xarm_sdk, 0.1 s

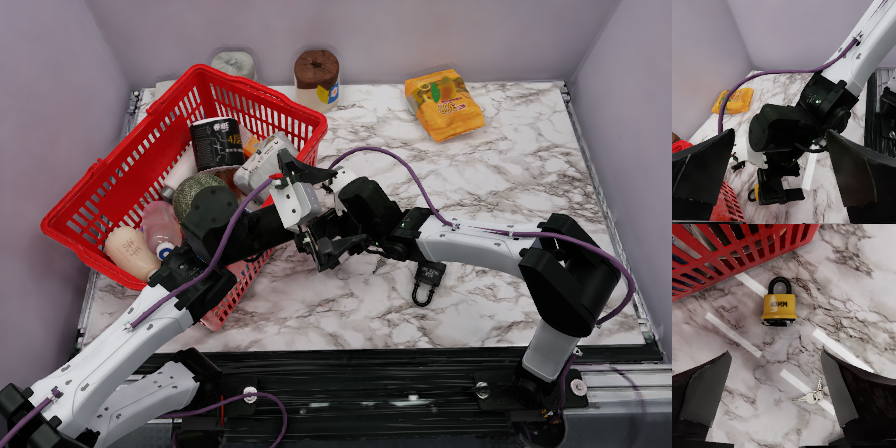R 295 38 74, 53 49 -70, 64 -77 -5, 103. L 212 38 327, 37 -93 3, -90 -37 -22, 104. Camera -162 56 938, 49 -1 -87, -2 -100 0
right.set_servo_cartesian([295.1, 38.1, 73.7, -175.5, -45.7, 36.6])
right.set_gripper_position(844)
left.set_servo_cartesian([211.5, 38.0, 326.9, -81.0, -77.2, -166.7])
left.set_gripper_position(847)

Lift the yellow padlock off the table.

right.set_servo_cartesian([316.0, 53.2, 61.1, -180.4, -50.0, 40.2])
right.set_gripper_position(847)
left.set_servo_cartesian([213.7, 35.0, 336.3, -80.5, -76.1, -168.7])
left.set_gripper_position(850)
